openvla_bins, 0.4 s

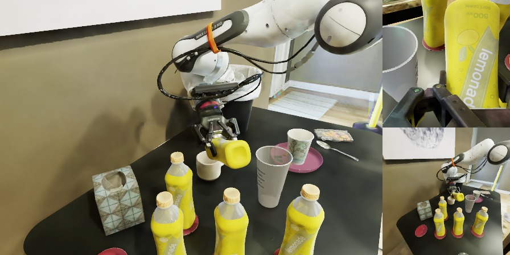R 95 67 692, 30 83 -47, -94 17 -30, 61. Camera 564, -5 -89 -46

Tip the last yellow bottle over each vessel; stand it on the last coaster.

128 129 129 127 129 127 61
